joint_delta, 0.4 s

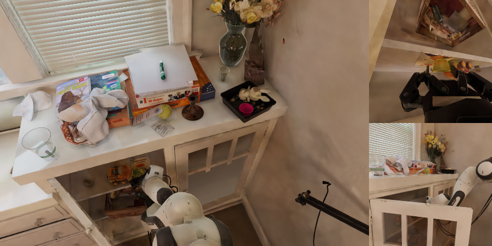R joints -23 89 11 -64 -36 205 8, 799 -116 -355, 77 7 -63, -8 100 1, 70. Camera 168 -11 754, 55 -34 -76, -53 -85 -1

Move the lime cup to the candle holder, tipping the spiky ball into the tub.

R503505502510500488496500
